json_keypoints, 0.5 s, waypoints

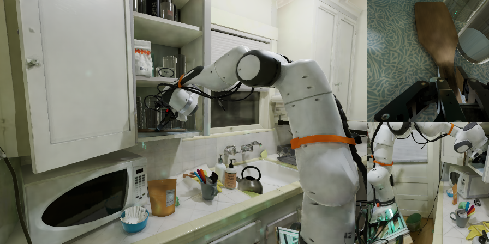R 716 -340 382, 73 -11 -67, 14 -94 31, 20. Camera 170 557 519, 39 -92 -9, -92 -39 0
{"arm": {"points": [627.5, -326.8, 462.8, 712.6, -321.3, 376.1, 718.4, -359.3, 388.7]}}

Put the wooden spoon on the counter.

{"arm": {"points": [623.1, -320.8, 487.5, 709.6, -324.7, 403.8, 712.5, -343.7, 410.1]}}
